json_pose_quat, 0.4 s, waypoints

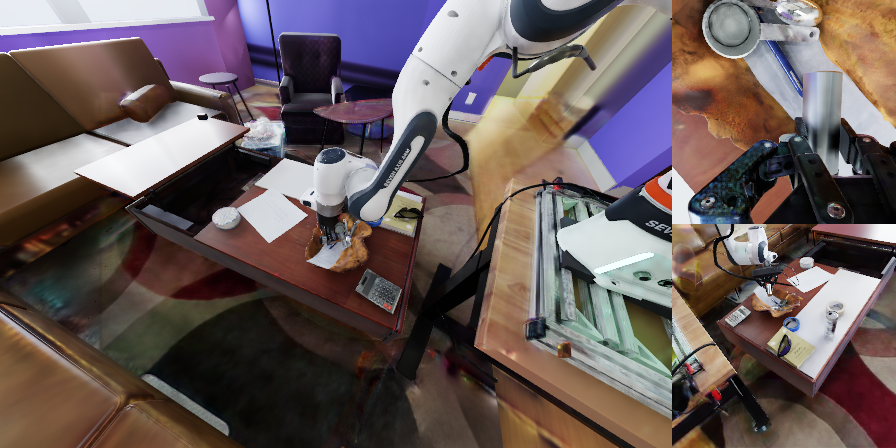R 588 180 97, 0 0 -100, -84 55 0, 30. Camera 327 517 686, 37 -54 -76, -80 -60 4
{"arm": {"position": [0.588, 0.180, 0.097], "rotation": [0.001, 0.477, -0.879, 0.002], "gripper": 0.030}}

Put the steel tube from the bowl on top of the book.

{"arm": {"position": [0.534, 0.024, 0.130], "rotation": [0.041, 0.368, -0.929, 0.004], "gripper": 0.000}}
